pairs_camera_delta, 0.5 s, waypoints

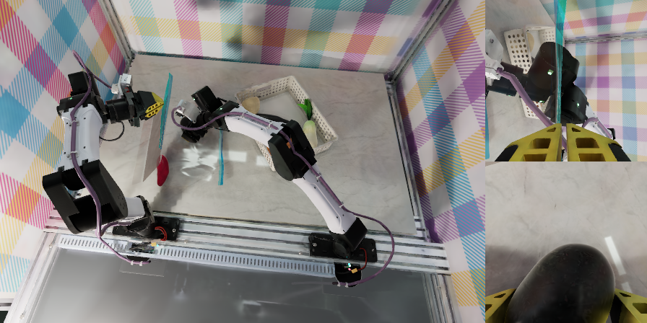R -192 -127 997, -64 10 76, 36 -84 40, 66. L -233 -165 758, 84 -28 46, 30 -47 -83, 3. Camera 860, 2 -47 -88

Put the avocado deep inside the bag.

R: position x=-7 y=+2 z=-5 rotation rx=-0.3 ry=-2.1 rz=-0.3 grip=-41 | L: position x=-3 y=-2 z=+4 rotation rx=+0.7 ry=-1.9 rz=+0.4 grip=-3
